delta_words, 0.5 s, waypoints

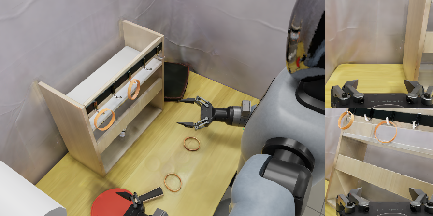R 60 818 693, -100 -2 9, 9 -26 96, 86. L -162 854 359, -79 35 51, 54 0 84, 85. Camera 1006, 0 75 66, 100 0 0

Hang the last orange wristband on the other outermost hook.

R right 34 down 47 near 3 tipnear 6 tipright 12 close 1 L right 0 tipaway 0 open 1
